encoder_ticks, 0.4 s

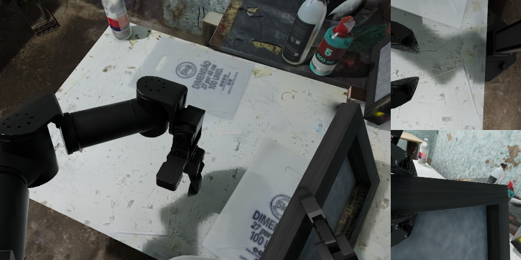R joints 35 -48 7 -152 -95 -3 -35, 365 -127 249, 81 40 -44, -16 -56 -81, 56. L joints -63 40 -83 -81 -10 -49 -88, 332 158 81, -35 0 -94, 3 100 -1, 41. Camera 140 49 867, 44 15 -89, 33 -94 0
2450,1505,2128,323,964,2008,1647,56,1328,2502,1108,1129,1930,1485,1047,41

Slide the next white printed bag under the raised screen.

2137,1719,2444,460,1201,2168,1333,15,1311,2582,1126,1183,1964,1427,1054,45
